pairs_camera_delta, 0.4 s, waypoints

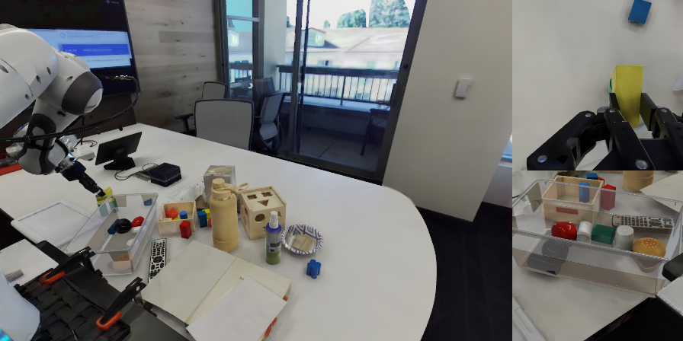R -643 90 1076, 37 66 65, 64 33 -70, 27. Camera 653, -1 -90 -44

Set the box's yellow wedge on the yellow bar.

position x=+1 y=+9 z=+6 rotation rx=+0.1 ry=+0.7 rz=-0.2 grip=-27
